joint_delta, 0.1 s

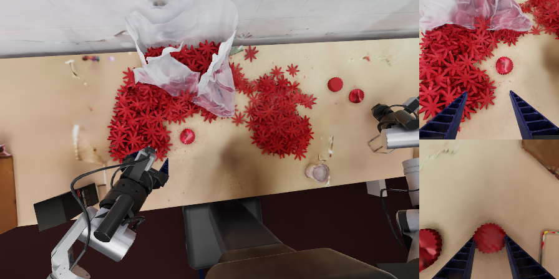R joints -17 -54 13 -62 -27 44 -34, 392 -638 28, 42 -49 -77, -76 -65 0, 47. L joints 24 79 -3 -135 50 30 79, 313 260 160, 57 -38 -73, -56 -83 0, 69. Camera 318 168 892, 4 -11 -99, -10 -99 10

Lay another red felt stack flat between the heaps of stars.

R554456485349479567511456 L500500500500500500500501
